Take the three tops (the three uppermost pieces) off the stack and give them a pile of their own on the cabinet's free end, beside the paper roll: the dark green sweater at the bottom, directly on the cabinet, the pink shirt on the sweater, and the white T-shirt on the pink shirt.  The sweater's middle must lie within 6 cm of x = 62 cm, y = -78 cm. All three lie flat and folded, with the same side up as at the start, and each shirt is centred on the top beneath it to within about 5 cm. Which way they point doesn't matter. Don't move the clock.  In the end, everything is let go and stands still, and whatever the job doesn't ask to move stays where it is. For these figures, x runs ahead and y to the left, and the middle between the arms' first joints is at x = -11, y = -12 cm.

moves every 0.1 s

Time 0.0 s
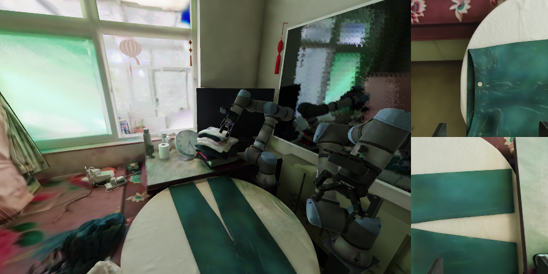C520 R530596510455588483464500593087 L591596342455588484467501594088

R497498505501504498465
R494496509503507496465
R489492519506515492465
R485488526508521489490
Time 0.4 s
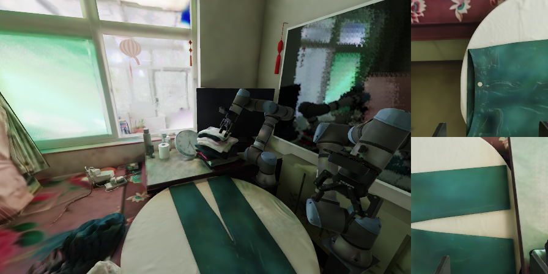C520 R528595512457589487470499595068 L591596342455588484467501594088

R480484534511527485476
R477482540512531483492
R475480543514534481500
R474479545514536480500
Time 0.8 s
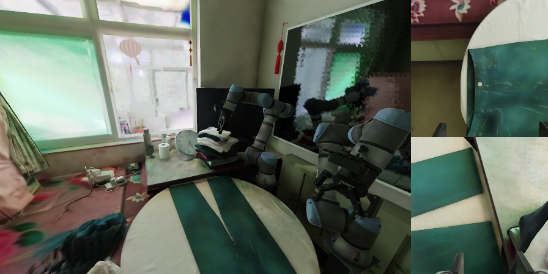C520 R523591520469595505493492599052 L591596342455588484467501594088

R474479546515537480500
R474479547515537480500
R474478547515537480500
R474478547515537480500
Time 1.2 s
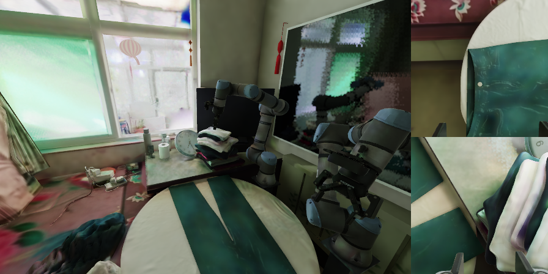C520 R517586531490597524521479595052 L591596342455588484467501594088

R475479544514536481500
R476481542513534482500
R480484535511528484500
R484487529509523487500
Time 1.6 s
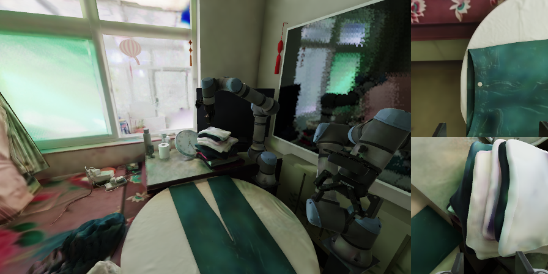C520 R511581541513593533542464583052 L591596342455588484467501594088

R489491520507516491500
R493494512504510495500
R496497507502506497500
R498498504501503499500
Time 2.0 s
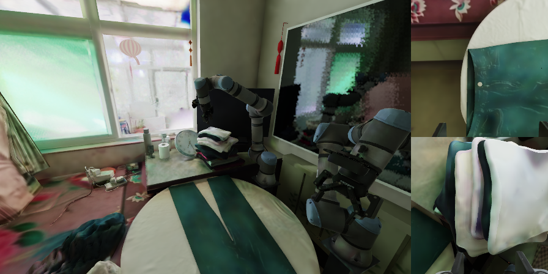C520 R509580545522591536548458577052 L591596342455588484467501594088

R499499502
hold
hold
hold
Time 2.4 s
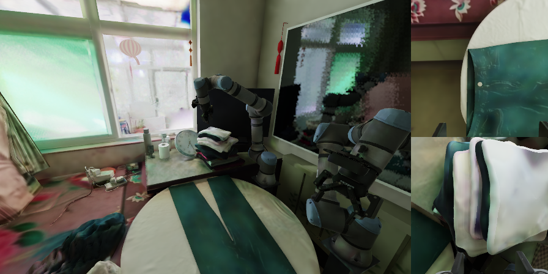C520 R509580545523591536549458576052 L591596342455588484467501594088

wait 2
R500508507498499501500
R500515514495498503500
R500529527491497505500
R500540539487496507500
R500549547484496509500
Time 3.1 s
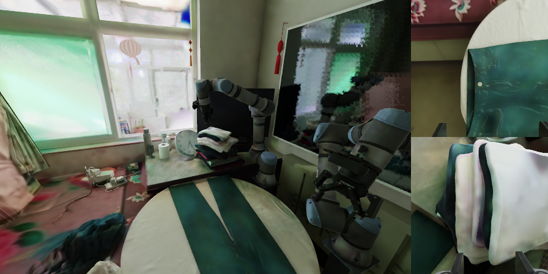C520 R509585551519594530549465580052 L591596342455588484467501594088

R500555552482495511500
R501556547485496509500
R502555540488497508500
R503549528493498505500
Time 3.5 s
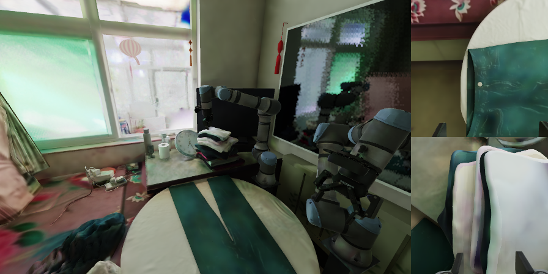C520 R509599562511598518549479585052 L591596342455588484467501594088

R503543518496499503500
R503535510
R502528505
R502519503500499500460
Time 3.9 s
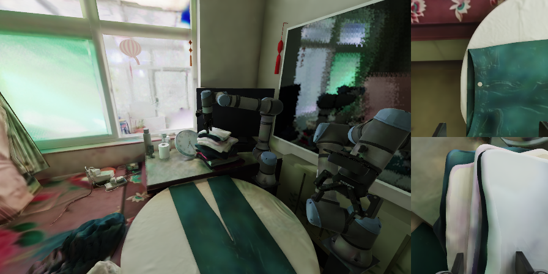C520 R509608565509598516548482586052 L591596342455588484467501594088

R501512501500499500460
R501506501500500500460
R501503501
R501501501500500500460
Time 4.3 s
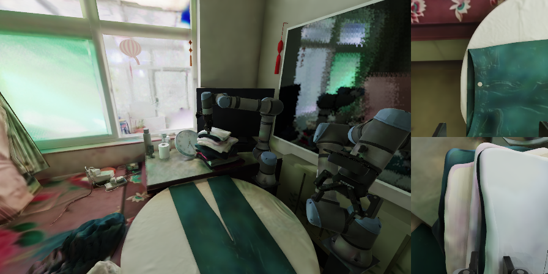C520 R509610566509598515548482586018 L591596342455588484467501594088

R501501500500500500475
R501501500500500500488
R501501500500500500488
R501500500500500500491
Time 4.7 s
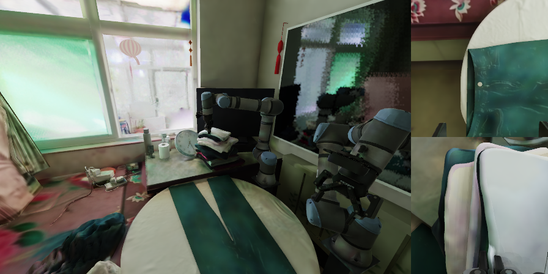C520 R510610566509598515548482586009 L591596342455588484467501594088

R500500500500500500492
R500500500500500500492
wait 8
R501489502
R502478504502500499492
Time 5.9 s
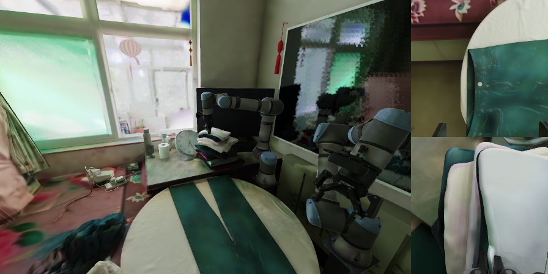C520 R510609566509598516548482586009 L591596342455588484467501594088

R504458508503500498492
R506441512505499497492
R510426518507499496492
R513415524509499495492
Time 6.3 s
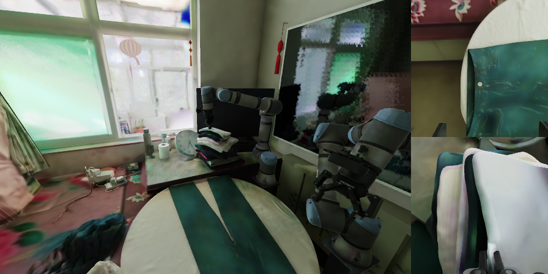C520 R511597568511597519547478585009 L591596342455588484467501594088

R517410532512500494492
R521409538514500492492
R526412546517500491492
R530415553518500490492
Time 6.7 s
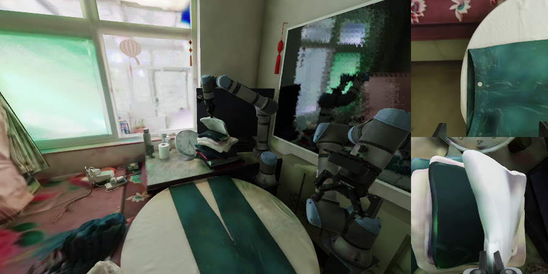C520 R516575577517594530545465582009 L591596342455588484467501594088

R531417555519498490492
R531418556519496491492
R527425547517493492492
R522431538515491493492
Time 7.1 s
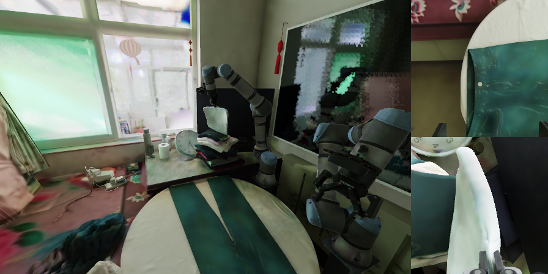C520 R523556590524586544540450577009 L591596342455588484467501594088

R517442518513490494492
R512451501512490495492
R507464476511484497492
R503473457510479498492
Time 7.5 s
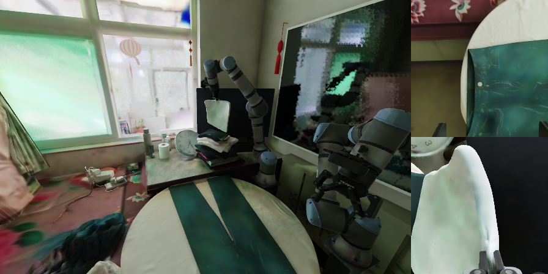C520 R526544591523580555530440574009 L591596342455588484467501594088

R499484432510473499492
R498492413509470500492
R496498399509468501492
R495503390509468501492
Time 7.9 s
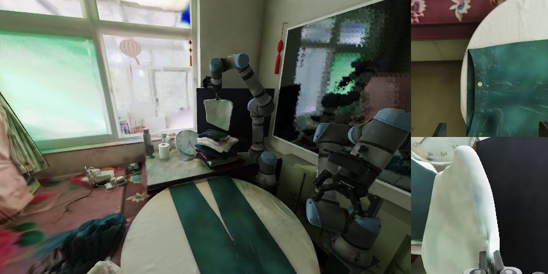C520 R525541572509575565512434574009 L591596342455588484467501594088

R494505385509468501492
R494506383509468501492
R492509382509467501492
R490512382509466501492
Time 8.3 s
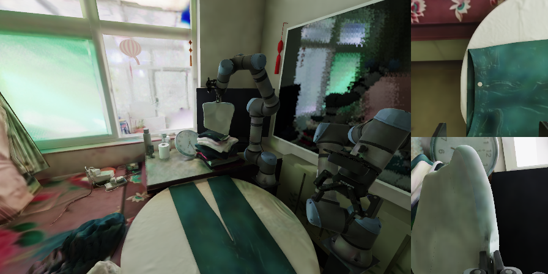C520 R523543544490570571492429570009 L591596342455588484467501594088

R484522390508468501492
R478532398508470500492
R468549414504480500492
R460563427500490499492
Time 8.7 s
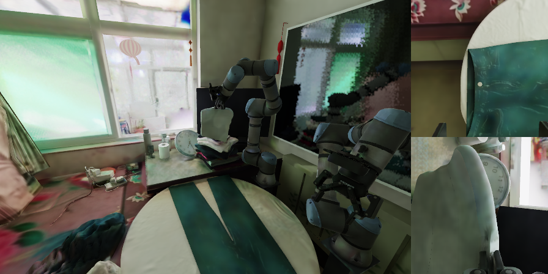C520 R517550519473566570477425562009 L591596342455588484467501594088

R451578446497498499492
R445588460496503498492
R440595472495506498492
R438599479494507498492
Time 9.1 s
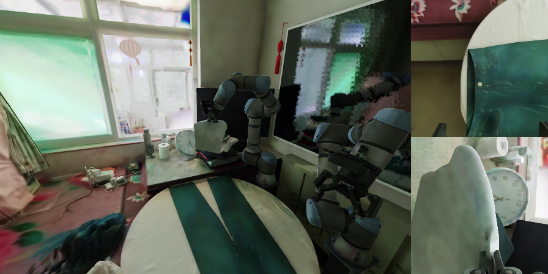C520 R505570508475568569476427564009 L591596342455588484467501594088

R437601483494508498492
R436602485494508498492
R436602486494508498492
R436602486494508498492
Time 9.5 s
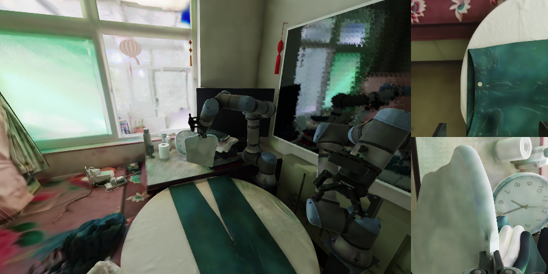C520 R489594504480572567479431569009 L591596342455588484467501594088

R438599486494508498492
R440596486495507498492
R450585480495506499492
R459575475494505499492
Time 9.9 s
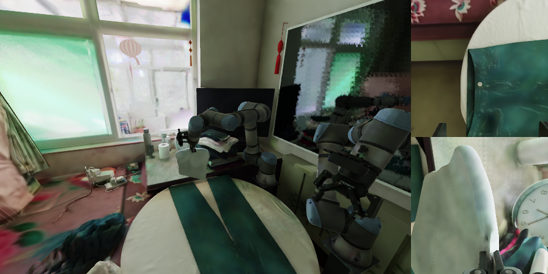C520 R475617500485575564483434573009 L591596342455588484467501594088

R476560461493504499492
R489548448492503498492
R501539435490502498492
R508533423489501498492
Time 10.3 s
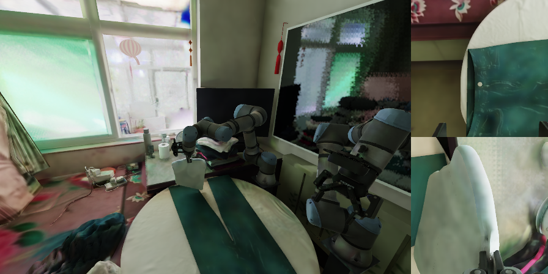C520 R471630489488579560484439578009 L591596342455588484467501594088

R513533418488500498492
R516534415487500497492
R517539416487500497492
R517544417487500497492
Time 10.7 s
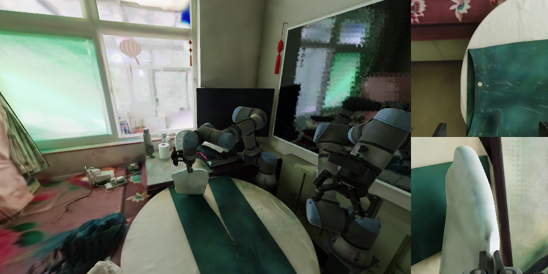C520 R475638470490585551483448584009 L591596342455588484467501594088

R516550421487500498492
R515556424487500498492
R514563430487500498492
R514569436487500497492
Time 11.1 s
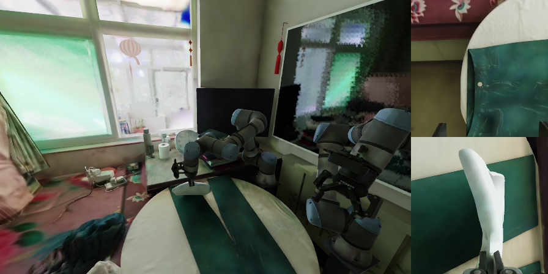C520 R478651452492590542482457589009 L591596342455588484467501594088

R512571444487500497492
R511572451488500497492
R509567462491500498492
R507562470494500499492
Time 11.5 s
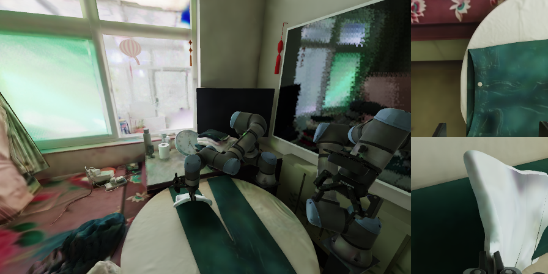C520 R480668440494594533481467592009 L591596342455588484467501594088

R506557477496500500492
R505554481
R504548485
R503543488
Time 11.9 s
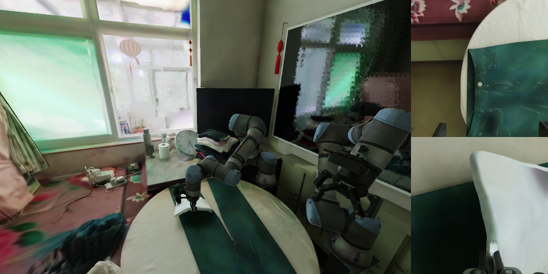C520 R482681435494595530481469593009 L591596342455588484467501594088

R502531492500499500520
R502520495500499500520
R501511497500499500520
R501506498500500500520
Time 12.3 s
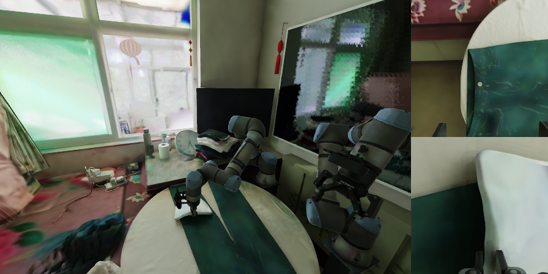C520 R482687434494595530481469593022 L591596342455588484467501594088

R500503498500500500513
R500502499
hold
hold
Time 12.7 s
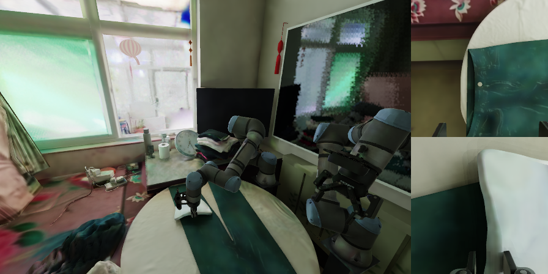C520 R482687434494595530481469593029 L591596342455588484467501594088

hold
hold
hold
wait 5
R501487496500500500523
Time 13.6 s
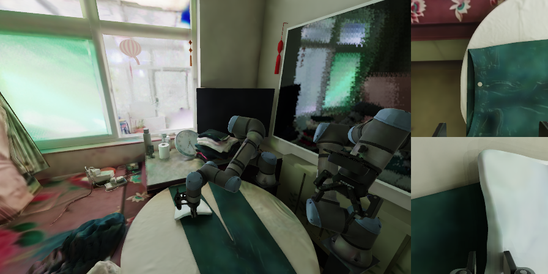C520 R482687433494595530481469593029 L591596342455588484467501594088

R502475492500500500523
R504458492500500500523
R505443494500500500523
R508435515501504500512
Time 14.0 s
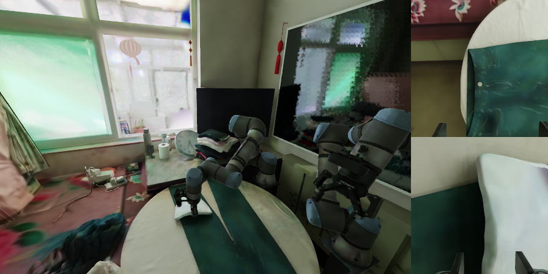C520 R483679432494595531481469593052 L591596342455588484467501594088

R511430535501508500500
R514429559502512499500
R515428577502515499500
R517429589503516499500
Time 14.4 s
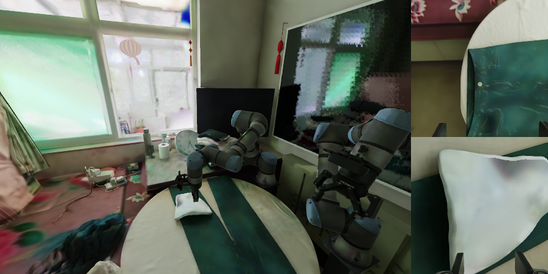C520 R485662443497595532489468594052 L591596342455588484467501594088

R517430595503517499500
R518430598503517500500
R518430599503517500500
R519430600503517500500
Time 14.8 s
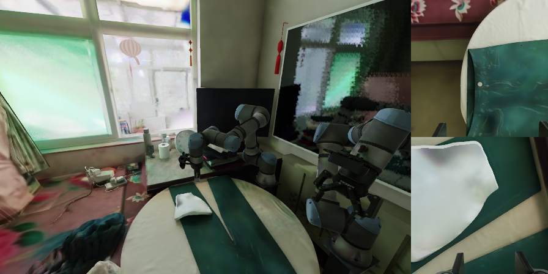C520 R489645466502594534502466594052 L591596342455588484467501594088

R518430600503517499500
R519430600503517499500
R519430600503517499500
R518428600503517500500
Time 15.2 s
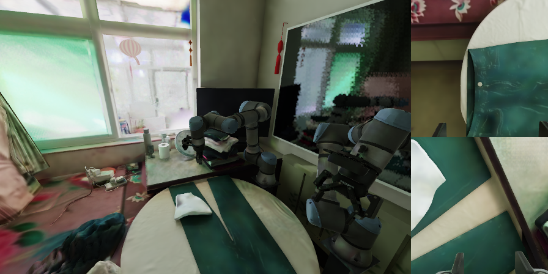C520 R494628490508593536515463592052 L591596342455588484467501594088

R518428600503517500500
R518429600503517500500
R518429599503517500500
R519429599503517500500
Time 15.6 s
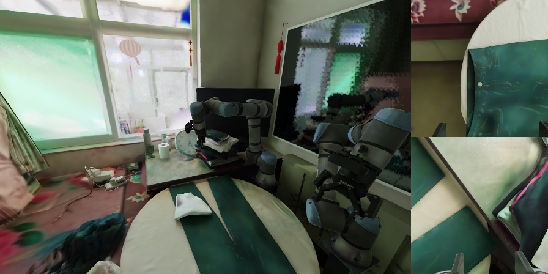C520 R498611513513592537528461588052 L591596342455588484467501594088

R519429599503517500500
R518431596503516499500
R518434592503515499500
R515444578502513499500
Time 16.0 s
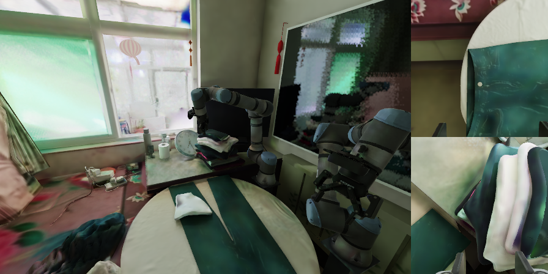C520 R502594536519591537539459582052 L591596342455588484467501594088

R513454565502511500500
R509469545501507500500
R506481528501504500500
R503490516
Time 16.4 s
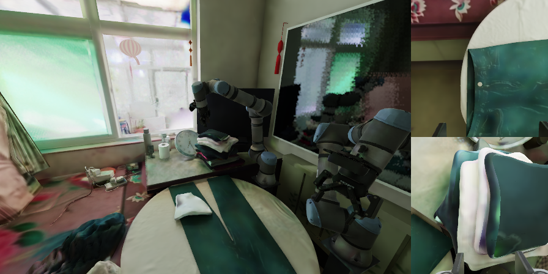C520 R505586549521591536545458579052 L591596342455588484467501594088

R501495508
R500498504
R500499502
hold
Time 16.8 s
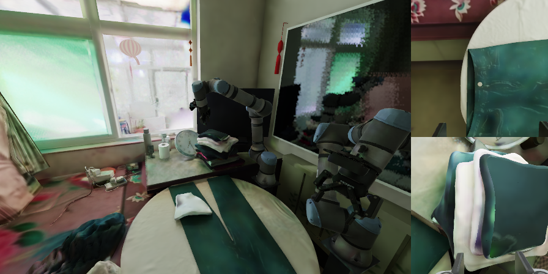C520 R505585550521591537545458579052 L591596342455588484467501594088

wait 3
R501509506497501501500
R502517511495501503500
R505533522490501505500
R507545531487501508500
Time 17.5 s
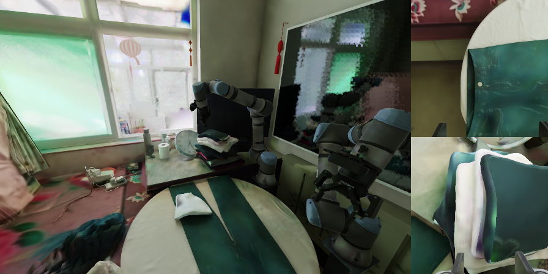C520 R505588553520592533546461580052 L591596342455588484467501594088

R508555538484501510500
R509561542482501511500
R509561538485500509500
R508559532488500507500
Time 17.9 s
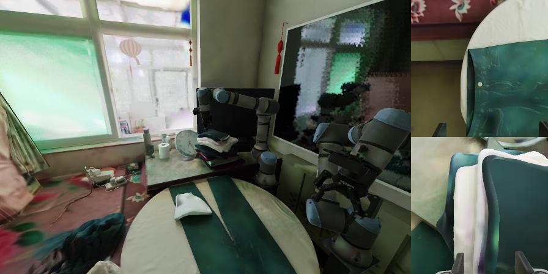C520 R507602562513597520549476584052 L591596342455588484467501594088

R507551522492500505500
R505544515495500503500
R504535508498500502500
R503527504
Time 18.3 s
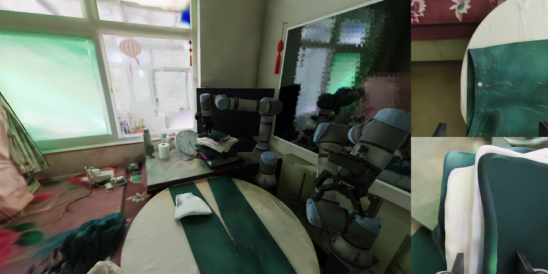C520 R508613566510598515550482585052 L591596342455588484467501594088

R502518502499500501460
R501511501500500500460
R501506500500500500460
R501503500
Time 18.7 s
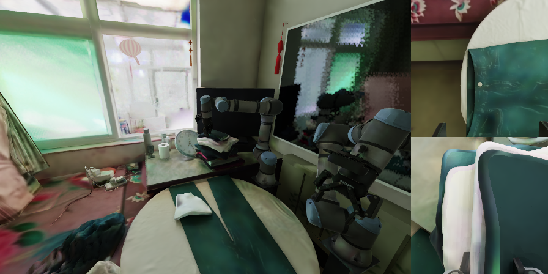C520 R508617567509598515550482585032 L591596342455588484467501594088

R501502500500500500461
R501501500500500500476
R501501500500500500489
R501500500500500500488
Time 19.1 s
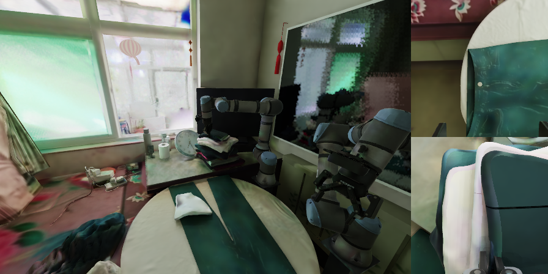C520 R508617567509598515550482585009 L591596342455588484467501594088

R501500500500500500491
R501500500500500500492
R500500500500500500492
hold
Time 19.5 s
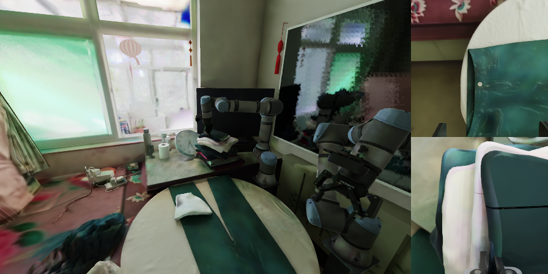C520 R508617567509598515550482585009 L591596342455588484467501594088

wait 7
R501489502501500499492
R503478504502500498492
R506459510505500497492
R508442515507500496492
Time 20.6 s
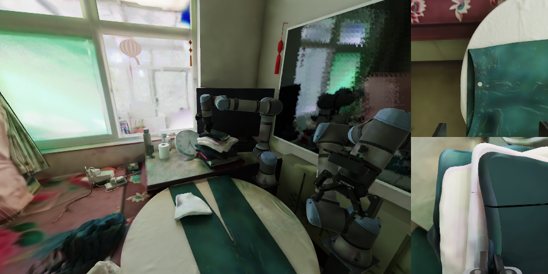C520 R509612568511598517550480584009 L591596342455588484467501594088

R514428524512500493492
R518419532517500491492
R524418540520500489492
R527420546523500488492
